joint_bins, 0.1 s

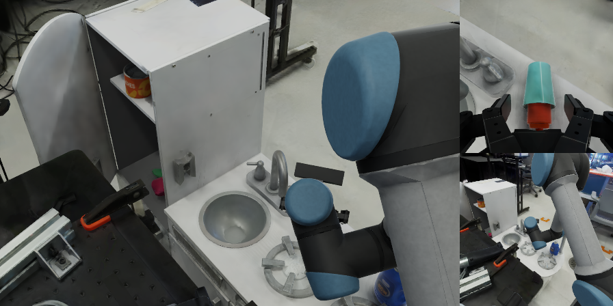R joints -198 -40 123 -203 -111 -332, 564 -141 68, 33 -49 -80, -80 -60 4, 62. Camera 118 403 914, 58 -41 -70, -58 -81 0

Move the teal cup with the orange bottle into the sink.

127 131 126 126 128 127 187
